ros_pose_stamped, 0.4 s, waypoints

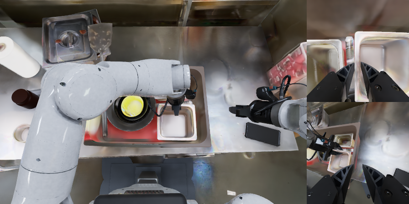R 305 -324 252, 35 36 -87, 15 -93 -33, 26. L 368 -134 104, -7 -17 -98, -100 1 7, 23. Camera 136 -13 857, 32 -2 -95, 0 -100 2
right_pose: {position: {x: 0.3051, y: -0.3237, z: 0.2525}, orientation: {x: -0.965, y: -0.044, z: -0.189, w: 0.178}}
right_gripper: {position: 0.0257}
left_pose: {position: {x: 0.3679, y: -0.1335, z: 0.1039}, orientation: {x: 0.703, y: -0.705, z: 0.035, w: 0.085}}
left_gripper: {position: 0.0235}

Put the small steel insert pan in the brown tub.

right_pose: {position: {x: 0.3052, y: -0.3237, z: 0.2525}, orientation: {x: -0.965, y: -0.045, z: -0.189, w: 0.177}}
right_gripper: {position: 0.0260}
left_pose: {position: {x: 0.3704, y: -0.1254, z: 0.1475}, orientation: {x: 0.703, y: -0.705, z: 0.034, w: 0.084}}
left_gripper: {position: 0.0241}
